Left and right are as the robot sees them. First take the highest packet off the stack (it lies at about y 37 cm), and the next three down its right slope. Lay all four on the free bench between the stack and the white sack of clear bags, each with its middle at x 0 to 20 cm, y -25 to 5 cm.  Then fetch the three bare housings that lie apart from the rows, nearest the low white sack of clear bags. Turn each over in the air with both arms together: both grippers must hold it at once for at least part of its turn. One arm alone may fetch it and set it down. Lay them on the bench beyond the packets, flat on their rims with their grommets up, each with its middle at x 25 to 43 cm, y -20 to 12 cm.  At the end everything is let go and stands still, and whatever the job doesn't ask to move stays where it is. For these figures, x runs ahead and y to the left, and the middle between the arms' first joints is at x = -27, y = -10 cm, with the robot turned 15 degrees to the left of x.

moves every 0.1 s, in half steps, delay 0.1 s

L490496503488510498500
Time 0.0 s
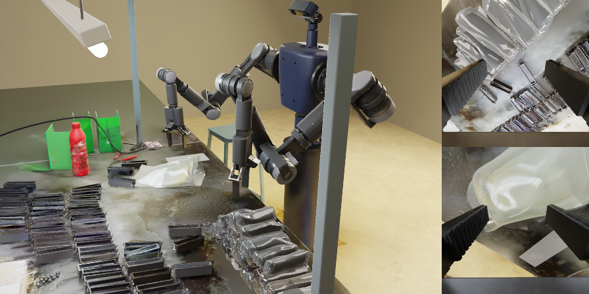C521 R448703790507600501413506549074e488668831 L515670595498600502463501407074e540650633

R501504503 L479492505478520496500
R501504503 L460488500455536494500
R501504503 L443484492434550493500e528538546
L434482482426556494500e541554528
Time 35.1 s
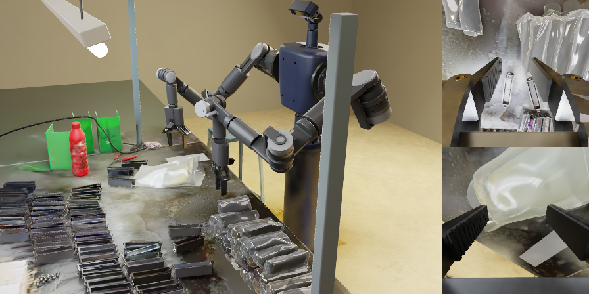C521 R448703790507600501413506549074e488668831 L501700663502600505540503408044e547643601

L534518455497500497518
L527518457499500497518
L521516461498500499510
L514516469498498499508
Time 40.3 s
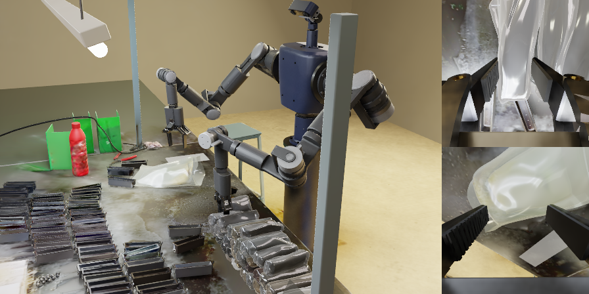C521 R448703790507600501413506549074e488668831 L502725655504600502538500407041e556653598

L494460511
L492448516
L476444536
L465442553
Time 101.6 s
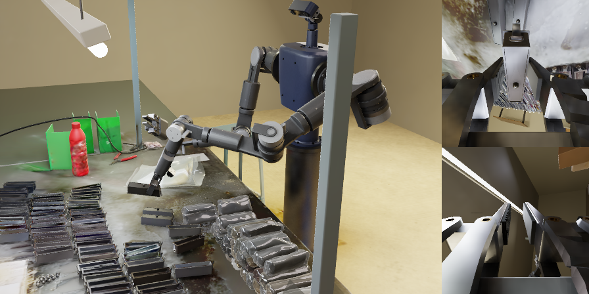C521 R420651738473450418504585447018e523690802 L432705673457587525489522403029e540638613

L510602472470508500500
L509596480478506501500
L509586488487502500500
L506578496494502498500e509534533
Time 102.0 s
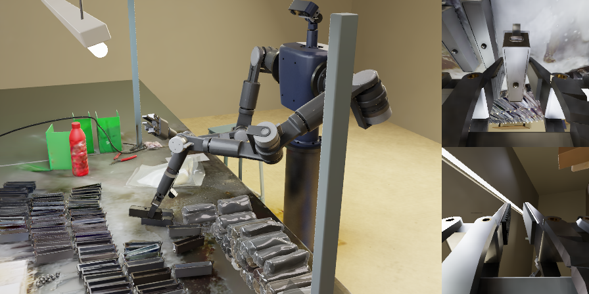C521 R420651738473450418504585447018e523690802 L433725666457590509484502401029e540642618

L504562501e509530529
L506550507
L503532503
L504520501
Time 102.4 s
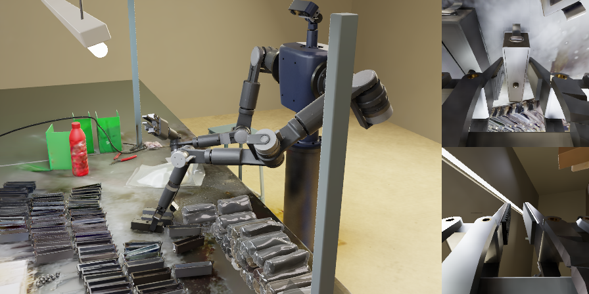C521 R420651738473450418504585447018e523690802 L434738666458591507483500401029e541647623

L501510503500500500520
L500504500500500500520
L500502500500500500515
L500500500
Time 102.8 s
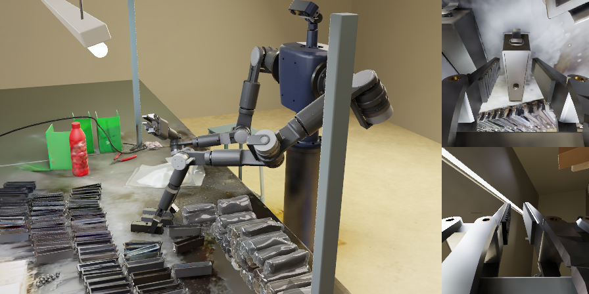C521 R420651738473450418504585447018e523690802 L434739666458591507483500401046e542647624

hold
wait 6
L505484498
L511470498
L512450496
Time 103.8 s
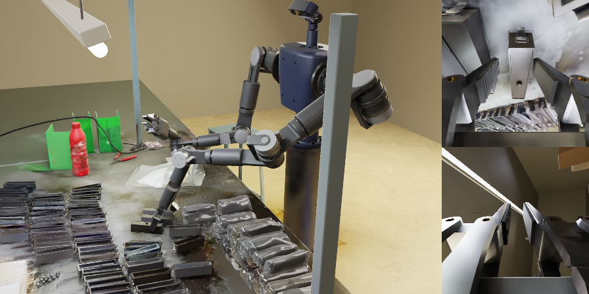C521 R420651738473450418504585447018e523690802 L435737667458590508483501401047e542647623

L515436493
L514426492
L513422494
L510432495
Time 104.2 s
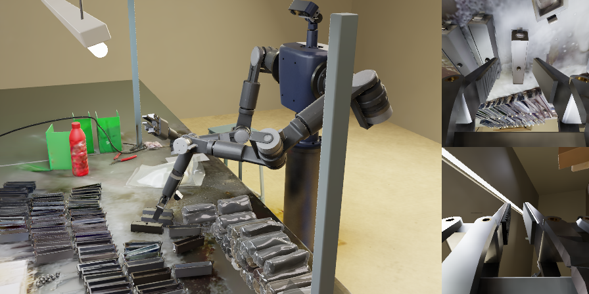C521 R420651738473450418504585447018e523690802 L439724667458591508483501401047e542645616

L507442494
L504470495e501502496
L499492497e503510503
hold
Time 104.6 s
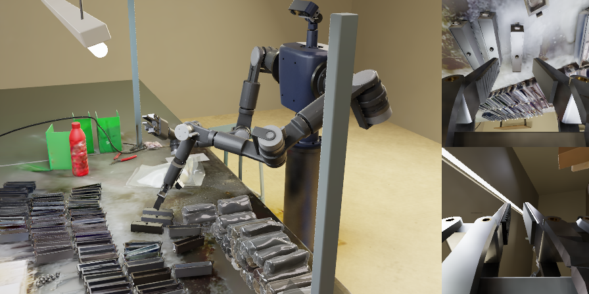C521 R420651738473450418504585447018e523690802 L440714666458590507483500401047e542642612

hold
hold
hold
hold
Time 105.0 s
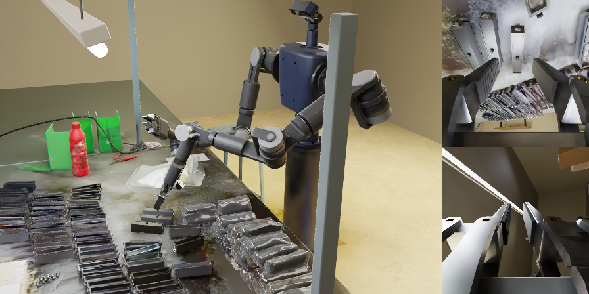C521 R420651738473450418504585447018e523690802 L440715666458590508483500401047e542643612

hold
hold
hold
hold
